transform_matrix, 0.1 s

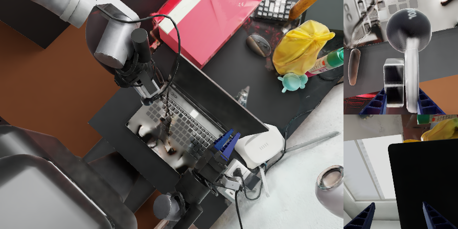R 377 -198 237, 99 3 14, 13 11 -98, 62. L 301 140 118, -12 -15 -98, -98 15 9, 36. Camera 255 -49 873, 6 3 -100, 68 -73 2
right matrix: 0.042 0.134 0.990 0.377 -0.993 0.112 0.027 -0.198 -0.107 -0.985 0.138 0.237; gripper: 0.062
left matrix: -0.136 -0.984 -0.116 0.301 -0.976 0.153 -0.155 0.140 0.170 0.092 -0.981 0.118; gripper: 0.036

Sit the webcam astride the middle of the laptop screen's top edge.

right matrix: 0.041 0.135 0.990 0.377 -0.993 0.112 0.026 -0.198 -0.107 -0.984 0.139 0.236
left matrix: 0.023 -0.994 -0.109 0.322 -0.985 -0.004 -0.174 0.140 0.173 0.111 -0.979 0.138; gripper: 0.000
